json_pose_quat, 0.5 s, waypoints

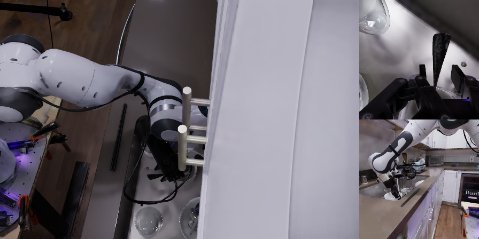R 581 20 -78, -37 -24 -90, -58 81 3, 40. Camera 697 -439 1135, -6 48 -87, 99 12 0
{"arm": {"position": [0.581, 0.020, -0.078], "rotation": [0.221, 0.301, -0.926, 0.058], "gripper": 0.040}}

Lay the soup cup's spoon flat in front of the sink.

{"arm": {"position": [0.581, 0.018, -0.080], "rotation": [0.208, 0.307, -0.926, 0.065]}}
